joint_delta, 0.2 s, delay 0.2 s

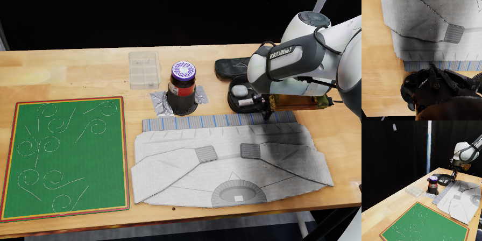R joints -32 34 19 -114 -15 146 -8, 592 -131 35, 0 2 -100, -6 100 2, 1. Camera -8 214 856, 57 -10 -81, -6 -100 8

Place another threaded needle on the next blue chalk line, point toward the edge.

R518519484516479505514499
